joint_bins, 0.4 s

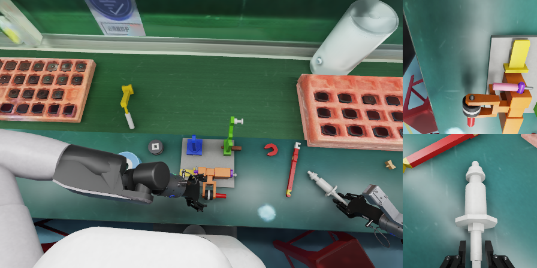R joints -67 59 37 -74 32 -15 57, 192 -536 30, 44 41 -80, 67 -74 0, 23. L joints -80 39 104 -133 101 -51 -9, 187 -35 150, -3 -50 -87, 100 -1 -3, 69. Camera 142 -32 841, 33 1 -94, 4 -100 0

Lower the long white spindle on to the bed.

127 128 129 126 127 129 127 0 128 128 128 128 128 128 128 254
